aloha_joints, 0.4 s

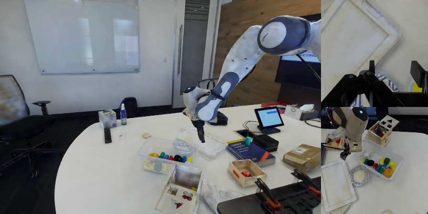R joints 16 41 -1 -107 -38 140 -17, 607 94 156, 8 -40 -91, -87 42 -26, 58. Camera -149 614 669, 89 -29 -34, -30 -95 2
[0.271, 0.723, -0.014, -1.863, -0.661, 2.444, -0.300, 0.64]

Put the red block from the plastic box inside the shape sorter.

[0.280, 0.713, 0.025, -1.900, -0.603, 2.571, -0.183, 0.64]
